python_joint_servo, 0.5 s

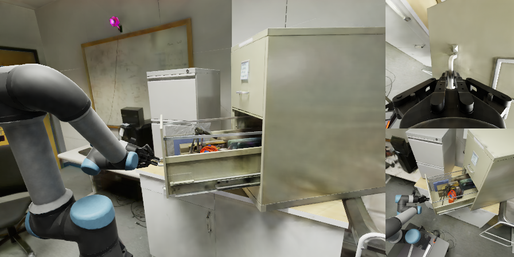R joints -157 -95 146 -171 -147 -34, 364 75 227, 58 -67 -48, 32 -36 88, 12. Camera -253 -555 592, 81 53 -24, 54 -84 -5
arm.servo_j([-2.740, -1.653, 2.547, -2.981, -2.565, -0.601])
arm.gripper.move(0.012)

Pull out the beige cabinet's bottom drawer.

arm.servo_j([-2.717, -1.663, 2.544, -2.944, -2.574, -0.566])
arm.gripper.move(0.000)
